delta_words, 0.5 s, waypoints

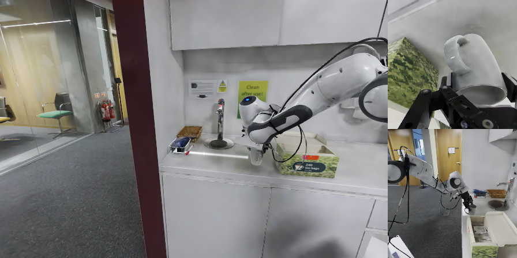R 327 430 915, 31 87 39, -80 1 60, 69. Camera 535, -1 31 95, 100 2 0

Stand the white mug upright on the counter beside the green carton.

R right 14 down 26 near 24 tipaway 1 cw 9 tipleft 1 close 40
